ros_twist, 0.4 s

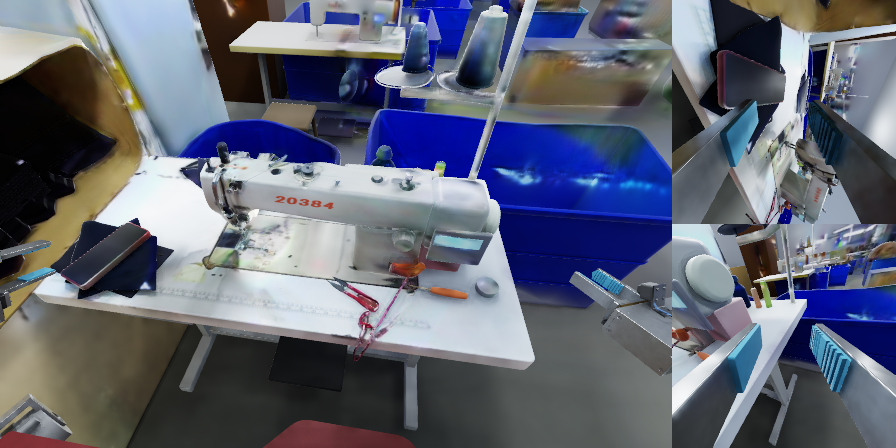R 447 -391 108, 87 42 -24, 39 -91 -17, 44. L 333 592 129, 87 -8 -48, 48 -4 87, 46. Base. Head 9 46. Camera 56 10 586, 69 10 -72, 15 -99 0

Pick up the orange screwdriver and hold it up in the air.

right_twist: {linear: {x: -0.081, y: 0.014, z: -0.070}, angular: {x: -0.09, y: 0.13, z: 0.36}}
right_gripper: {position: 0.044}
left_twist: {linear: {x: 0.000, y: 0.000, z: 0.000}, angular: {x: 0.00, y: 0.00, z: 0.00}}
left_gripper: {position: 0.044}
cmd_vel: {linear: {x: 0.000, y: 0.000}, angular: {z: 0.000}}
head: {pan: 0.00, tilt: 0.00}
